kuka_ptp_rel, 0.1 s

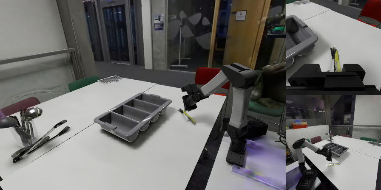R joints -26 95 45 8 15 14, 342 -202 72, 53 -55 -65, -72 -70 0, 21. Camera 14 753 646, 55 -73 -41, -81 -58 -5

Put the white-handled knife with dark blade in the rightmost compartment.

PTP_REL {A1 0.00, A2 0.02, A3 -0.06, A4 0.06, A5 -0.03, A6 -0.02}
